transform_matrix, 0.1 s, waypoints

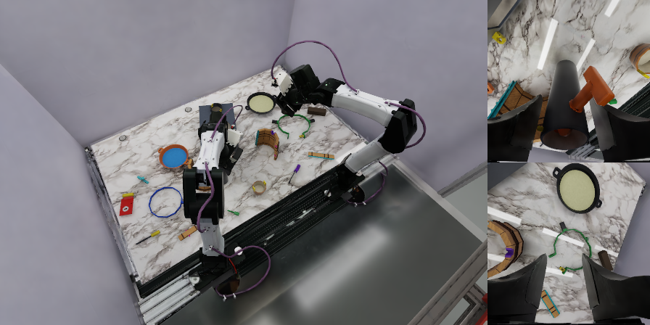R 353 -239 205, 73 6 -68, 39 -86 34, 56. L 292 112 100, 11 -23 -97, -89 -47 1, 75. Camera -183 311 940, 45 -29 -85, -54 -84 0
right matrix: 0.559 0.386 0.734 0.353 0.509 -0.859 0.064 -0.239 0.655 0.337 -0.676 0.205; gripper: 0.056
left matrix: 0.451 -0.885 0.114 0.292 -0.854 -0.465 -0.231 0.112 0.258 0.007 -0.966 0.100; gripper: 0.075

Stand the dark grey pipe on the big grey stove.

right matrix: 0.560 0.381 0.736 0.353 0.502 -0.862 0.064 -0.239 0.659 0.333 -0.674 0.205
left matrix: 0.447 -0.887 0.114 0.293 -0.857 -0.461 -0.230 0.113 0.256 0.005 -0.967 0.100; gripper: 0.038
